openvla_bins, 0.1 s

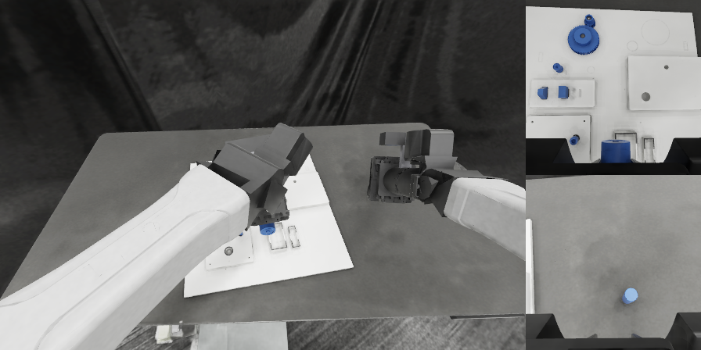R 292 50 569, 7 -6 100, 100 5 -6, 37. L 5 91 473, -1 13 99, 98 -17 3, 29. Camera 544, -2 -61 -79

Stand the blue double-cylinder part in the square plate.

129 128 128 128 128 128 127 131 130 131 128 128 128 0
